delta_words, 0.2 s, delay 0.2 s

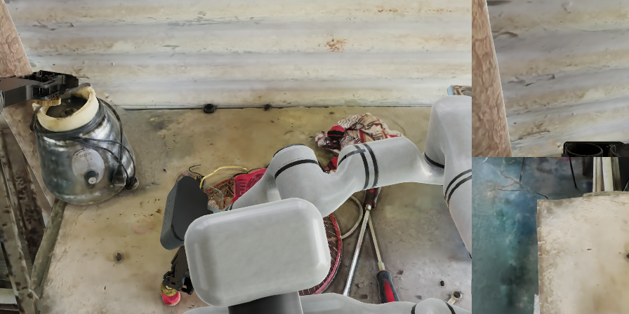R -107 747 388, -56 83 1, 3 0 100, 5. L -332 561 659, 18 50 85, 98 0 -21, 43. Camera 812, 0 75 66, 100 0 0

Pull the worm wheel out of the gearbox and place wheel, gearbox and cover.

R down 16 tipaway 0 close 5 L right 5 down 15 away 19 tipaway 1 ccw 1 close 43
